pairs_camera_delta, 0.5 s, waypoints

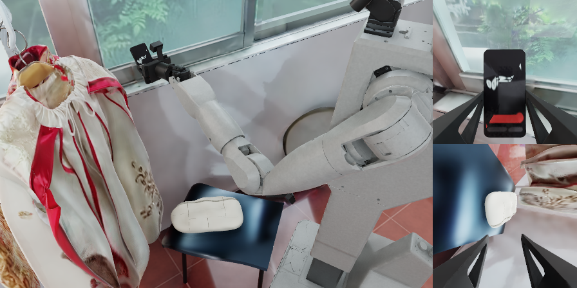R 217 211 1485, -85 48 22, -50 -59 -64, 60. L -270 -308 1317, -71 -35 61, 70 -46 55, 72. Camera 1301, 0 -76 -66

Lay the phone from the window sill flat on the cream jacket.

R: position x=+0 y=+0 z=+0 grip=+1 | L: position x=+78 y=+87 z=-54 rotation rx=-2.6 ry=+2.3 rz=-0.5 grip=-9
